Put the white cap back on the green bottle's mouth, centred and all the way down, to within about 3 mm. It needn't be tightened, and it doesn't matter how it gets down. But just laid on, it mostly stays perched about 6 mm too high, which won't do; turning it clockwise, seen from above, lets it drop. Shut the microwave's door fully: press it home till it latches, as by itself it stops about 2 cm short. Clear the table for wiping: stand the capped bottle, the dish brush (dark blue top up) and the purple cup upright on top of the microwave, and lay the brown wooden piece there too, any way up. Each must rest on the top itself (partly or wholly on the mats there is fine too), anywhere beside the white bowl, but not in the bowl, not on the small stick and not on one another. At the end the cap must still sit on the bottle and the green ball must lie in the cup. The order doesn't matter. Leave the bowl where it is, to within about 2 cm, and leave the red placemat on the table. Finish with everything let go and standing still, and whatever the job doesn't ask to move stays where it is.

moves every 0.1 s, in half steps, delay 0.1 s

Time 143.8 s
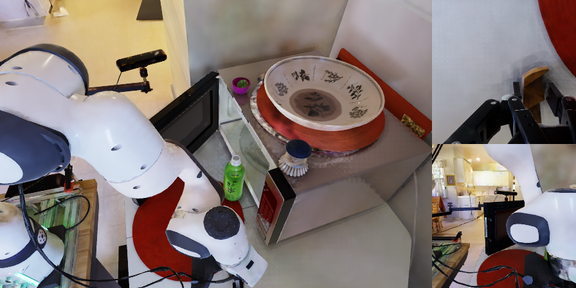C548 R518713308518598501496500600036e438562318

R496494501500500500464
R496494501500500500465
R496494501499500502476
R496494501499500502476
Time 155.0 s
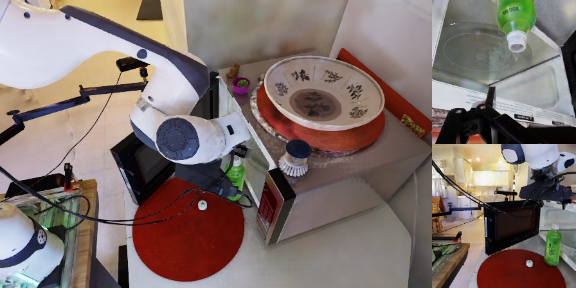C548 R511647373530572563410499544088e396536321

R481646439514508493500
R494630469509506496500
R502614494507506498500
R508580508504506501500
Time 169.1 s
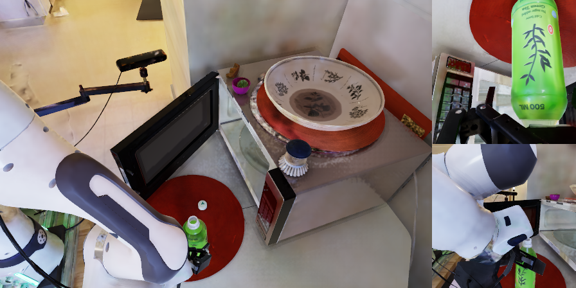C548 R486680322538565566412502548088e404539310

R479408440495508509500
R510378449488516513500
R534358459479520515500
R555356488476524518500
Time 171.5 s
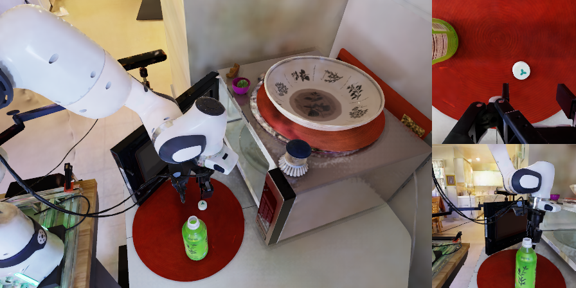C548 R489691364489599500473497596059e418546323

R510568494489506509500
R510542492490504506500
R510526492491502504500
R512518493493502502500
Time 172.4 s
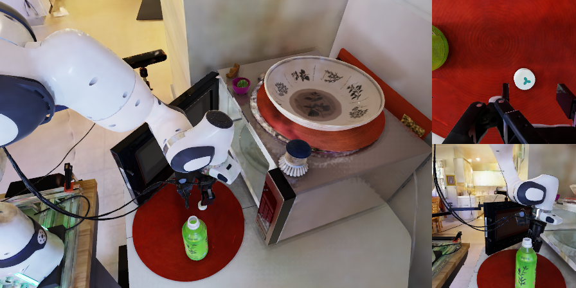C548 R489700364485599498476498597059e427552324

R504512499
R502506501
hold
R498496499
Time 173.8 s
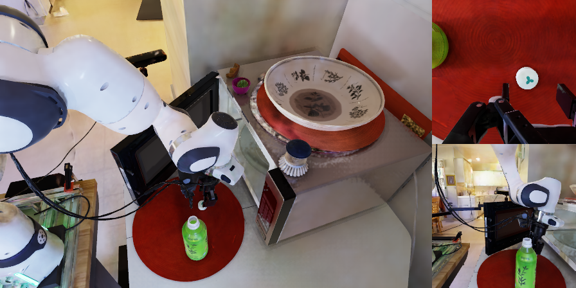C548 R490702364483598496476500597059e429554324

R494498498
R494500498
R494502498
hold
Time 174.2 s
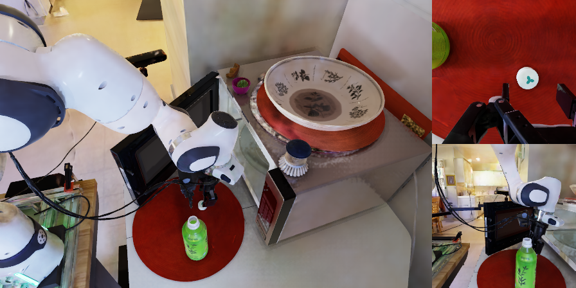C548 R490702364483598496476500597059e429554324

hold
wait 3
R500518500
R498536499
R496552499
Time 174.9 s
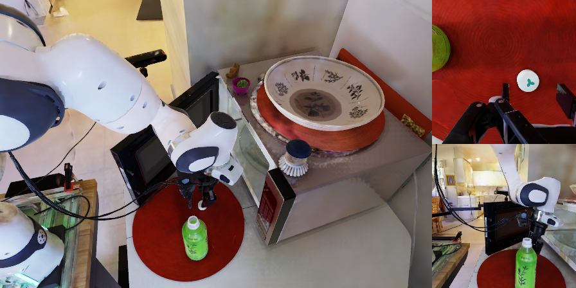C548 R489702364482598496476500597059e429554324

R498564501
R498562506
R502556507
R506542508
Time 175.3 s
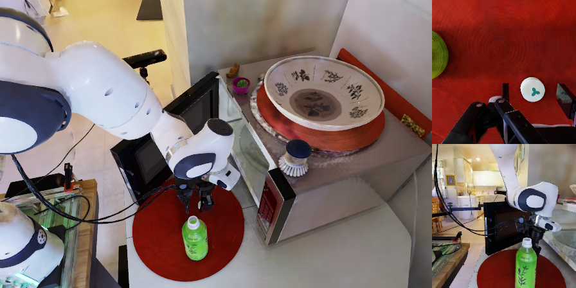C548 R487707362482598495476500597059e430556325

R508530508
R512520509502500499484
R512518509501500498484
R512518509501500498485
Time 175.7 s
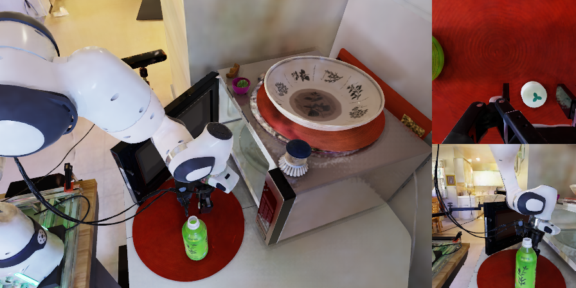C548 R487710362482598496476500597051e432557325

R510518509
R510516509
R509514506
R509510505
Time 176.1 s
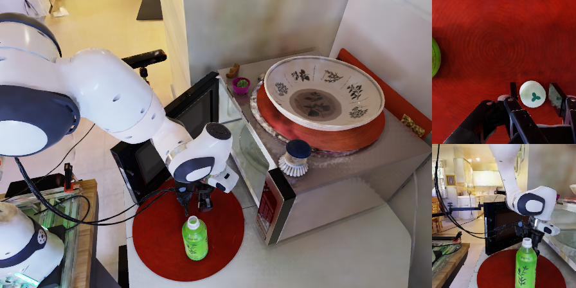C548 R487711363483598496476500597043e432558326

R510506503
R506502502
hold
R498496499500500500460
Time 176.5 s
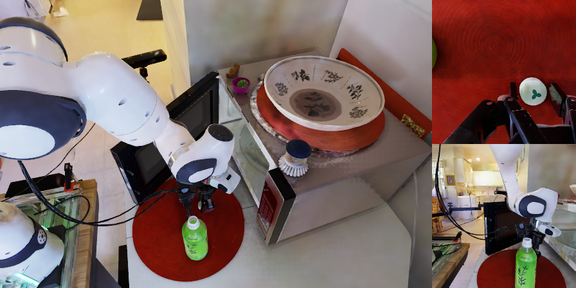C548 R489712363483598496477500597043e434559326

R498496499500500500460
R496496499500500500460
R496496499500500500471
R496496499500500500471
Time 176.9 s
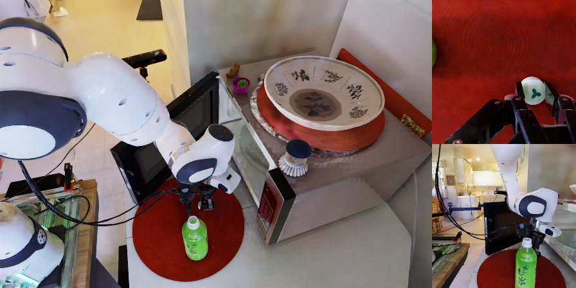C548 R489712364483598496477500597030e434559326

R496496499500500500471
R496496499
R496496499
R496496499
R496496499
R496496499
R496496499
R496496499
R496496499
R496496499
R496496499
R496496499
hold
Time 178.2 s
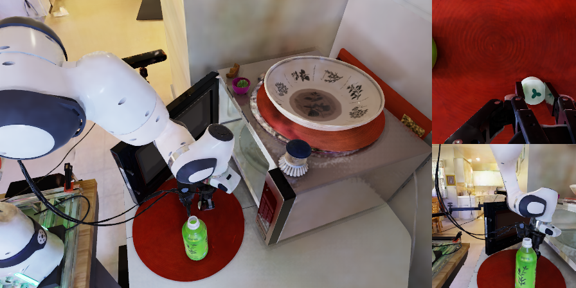C548 R489712363483599496476500597030e434559326

hold
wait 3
R500476500
R500448500500498500490
R501398488500486500490
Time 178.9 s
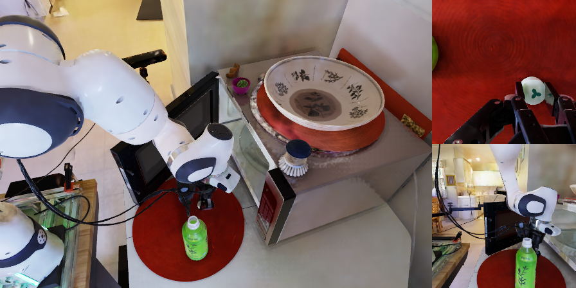C548 R489711364484599496476500597030e432558326

R499354475501474502490
R496324453501462502490
R494310438501452502490
R490314423501446502490
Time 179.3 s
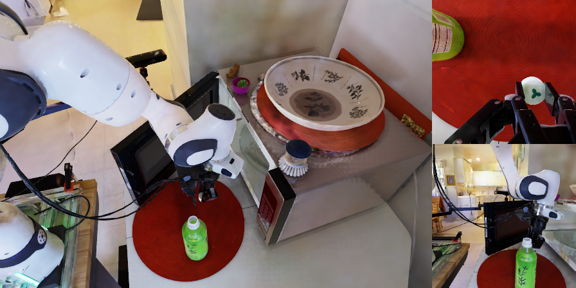C548 R490692361485599493464501593030e422549324

R488322416503442503490
R484340405503444503490
R482356398505446504490
R480392397505454504490
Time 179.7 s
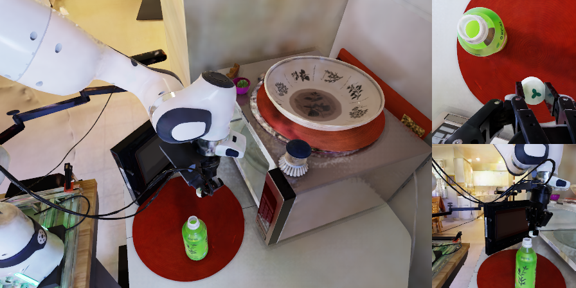C548 R490665348488598488439502579030e402538321

R482424400505462504490
R484460413505474504490
R487486426505480504490
R491500448507486504490
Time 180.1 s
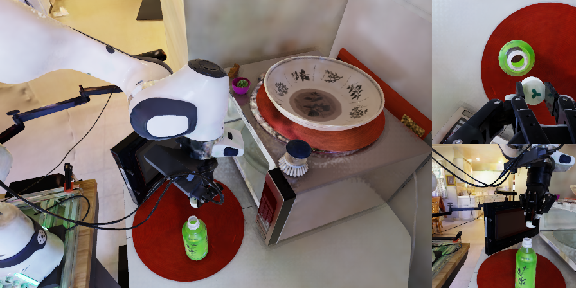C548 R488653332490598485426503567030e389535320

R497506464505488504490
R503504482506492502490
R508500492506494500490
R511498497506494500490
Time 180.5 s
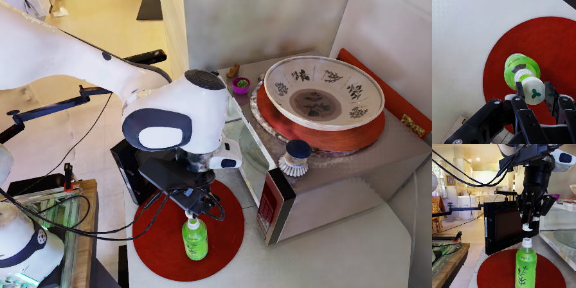C548 R486653327488598485423501564030e388534319

R513496499504496499490
R513496499504496499490
R513496499504496499490
R513496499504496499490
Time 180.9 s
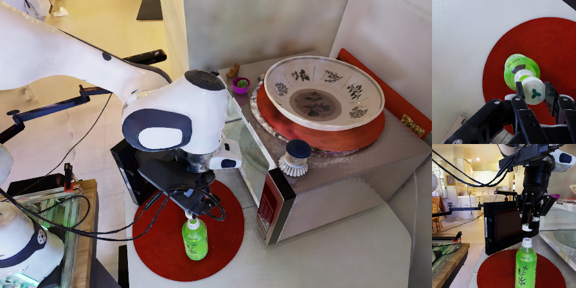C548 R486653326488598485423501563030e388534319

R510498501
R508498502
R505498504
R505498505
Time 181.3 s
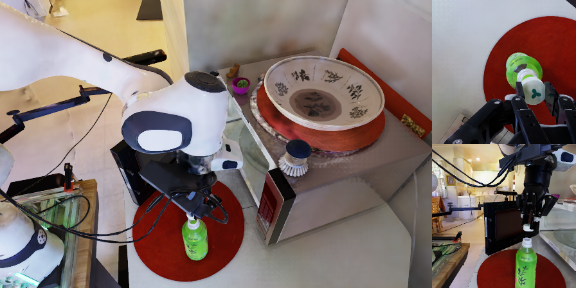C548 R487653326489598486422500562030e388534319

R503500503
hold
hold
hold
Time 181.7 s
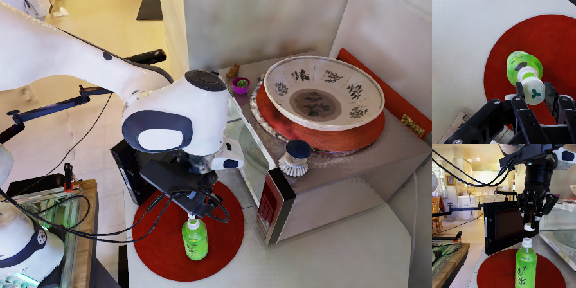C548 R487653326489598486422500562030e388534319

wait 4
R498512499
R494520498
R492528498
R491534495
R493534496
R495534495
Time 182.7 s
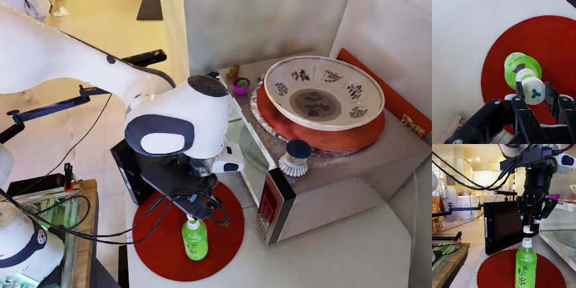C548 R486655326487598487422498562030e390535319

R498528493
R498524493
R498518493
R498514493
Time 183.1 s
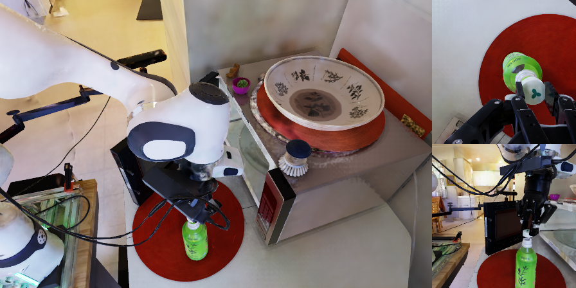C548 R486659327487598488422497562030e391535319

R498512491
R498510491
R496508491
R498504491
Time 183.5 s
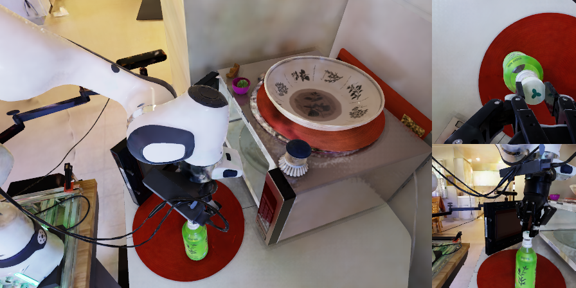C548 R486660326488599488422498562030e392535319

R498500493
R500496494
R499496496
R499496498
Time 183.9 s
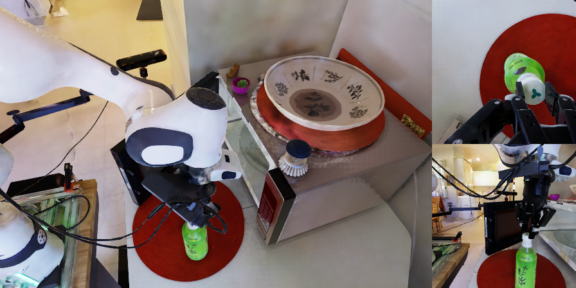C548 R486661326488598487422499562030e392535319

R498496499
R498496499
R498496499
R498496499
R498496499
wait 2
